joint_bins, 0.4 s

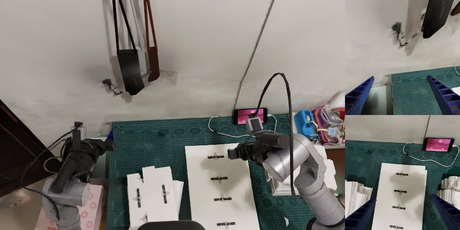R joints -40 -72 -1 -116 -77 94 -59, 435 -301 321, 52 15 -84, 16 -98 -8, 103. L joints -27 16 13 -128 21 78 86, 533 218 318, 92 -18 -35, -16 -98 8, 103. Camera 57 -22 1236, 50 -3 -87, -6 -100 1

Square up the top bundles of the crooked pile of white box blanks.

117 127 147 125 127 131 171 255 109 137 133 135 136 167 93 255
